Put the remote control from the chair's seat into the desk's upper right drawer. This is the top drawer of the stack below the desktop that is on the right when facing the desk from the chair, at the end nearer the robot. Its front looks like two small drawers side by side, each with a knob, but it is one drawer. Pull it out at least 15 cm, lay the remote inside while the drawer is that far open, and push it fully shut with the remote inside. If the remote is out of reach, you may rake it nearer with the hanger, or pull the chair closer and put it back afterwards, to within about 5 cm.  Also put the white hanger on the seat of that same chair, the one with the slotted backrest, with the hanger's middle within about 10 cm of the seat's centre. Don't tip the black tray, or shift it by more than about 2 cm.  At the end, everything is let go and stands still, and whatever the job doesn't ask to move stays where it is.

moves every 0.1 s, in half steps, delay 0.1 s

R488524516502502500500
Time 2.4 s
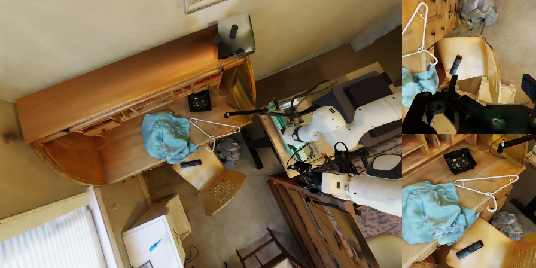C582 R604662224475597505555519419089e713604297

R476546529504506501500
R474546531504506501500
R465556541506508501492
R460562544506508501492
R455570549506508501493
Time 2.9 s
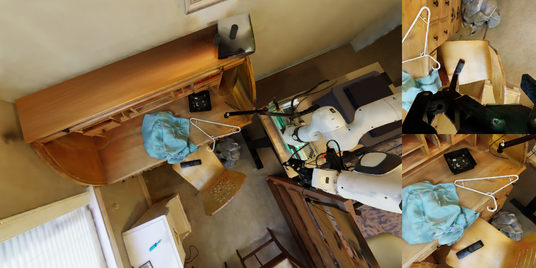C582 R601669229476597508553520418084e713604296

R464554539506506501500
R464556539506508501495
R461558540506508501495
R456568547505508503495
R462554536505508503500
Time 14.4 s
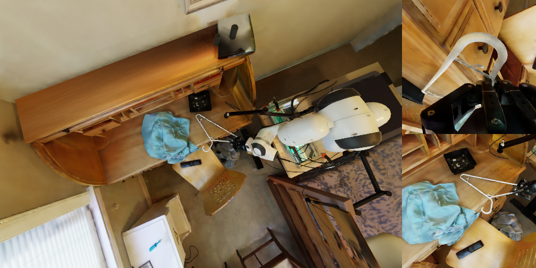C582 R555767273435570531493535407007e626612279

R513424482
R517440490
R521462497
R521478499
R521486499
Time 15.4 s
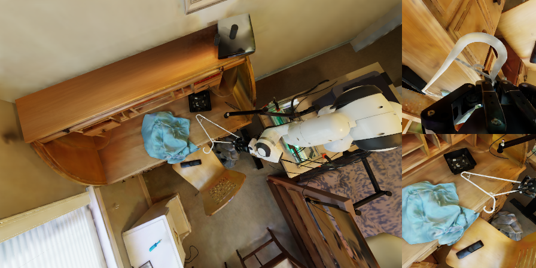C582 R556757270435570530494534406007e634606278

hold
R500504502
R498504500
R498504500
R499504498
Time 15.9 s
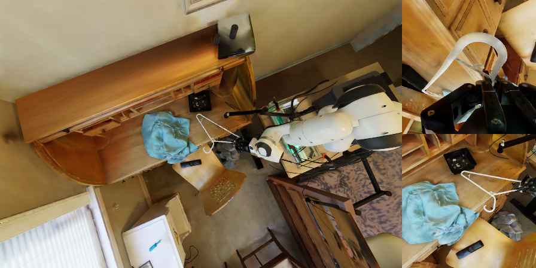C582 R557756270435570530494534406007e636605278

R499504498
R498504500
R498504500
R498504500
R505500470502494499493
R510494441505488497493
R511492439505488497493
R512486425506486499493
R514480419508486500493
R514474411510484500493
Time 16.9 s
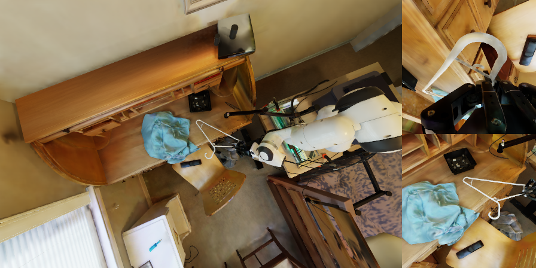C582 R559756261436571527501536407007e636605276

R506474432510486502493
R504472431511486505493
R504472431511486505493
R507470419512484503493
R503474435509486504493
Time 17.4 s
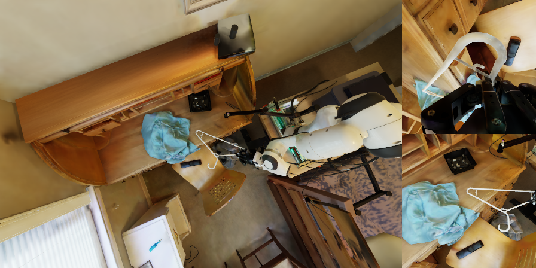C582 R563754246435572524511540409007e638605272

R504472433511486505493
R505472429511486505493
R507470419514484503493
R503474435511488505493
R501476430510488502493
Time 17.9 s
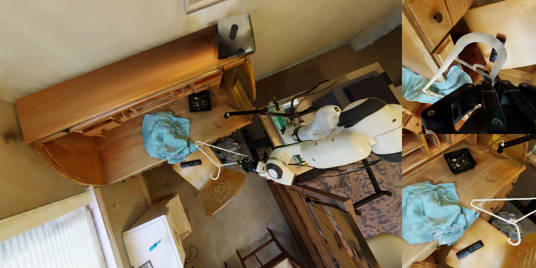C582 R566751232434572521520544413007e640604268

R495480427508486500493
R494480414509484498493
R492486432508488500493
R472506438502490492493
R450522445497492485493
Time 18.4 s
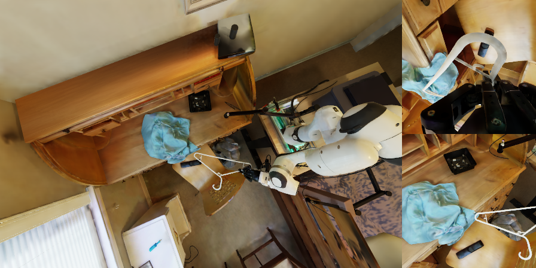C582 R567747218434573518529547416007e641605265

R432536442493492478493
R415548452490496473493
R405558467487498470493
R401564474485500470493
R424556482489500477493
